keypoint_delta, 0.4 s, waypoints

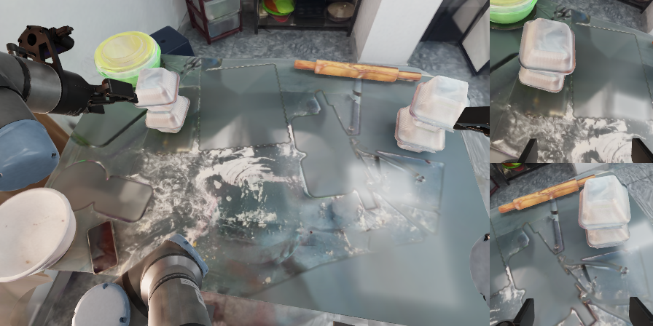R 388 386 268, 7 79 61, 89 23 -40, 88. L -302 404 397, 19 81 55, 97 -26 4, 87. Camera 781, -6 86 50, 100 6 0

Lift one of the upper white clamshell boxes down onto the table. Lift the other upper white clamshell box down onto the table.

R525581520542426554483496520 L493575516481429570528499511
